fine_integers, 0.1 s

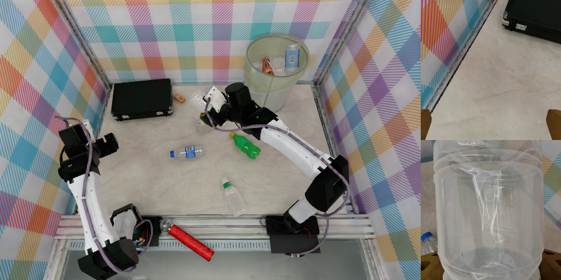R 363 15 295, 57 64 -51, 80 -56 19, 60. L 235 415 253, 65 30 -70, 42 -91 0, 91. Camera -159 -1 970, 50 1 -87, 0 -100 -2
36279,1480,29498,-21436,-12708,-13593,6047,23501,41522,25263,-26953,-5898,-11221,9149

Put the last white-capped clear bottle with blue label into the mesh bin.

39303,-1467,36203,-21065,-10756,-16218,3840,23489,41500,25278,-26951,-5891,-11227,9216
